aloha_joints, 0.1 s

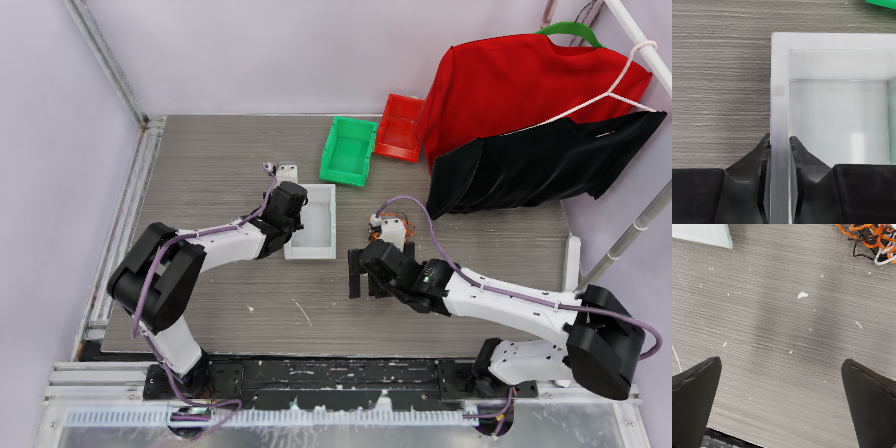R joints 57 72 42 -23 21 42, 196 -71 90, 60 28 -75, 21 -96 -18, 89. L joints -34 99 51 6 -28 -22, 384 123 58, 80 1 -60, 1 -100 0, 10. Camera -165 2 961, 50 0 -87, 0 -100 -1
[-0.596, 1.736, 0.891, 0.108, -0.481, -0.390, 0.11, 0.987, 1.259, 0.727, -0.403, 0.364, 0.725, 1.00]

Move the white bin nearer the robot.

[-0.597, 1.729, 0.894, 0.096, -0.487, -0.384, 0.53, 0.987, 1.259, 0.727, -0.403, 0.364, 0.725, 1.00]
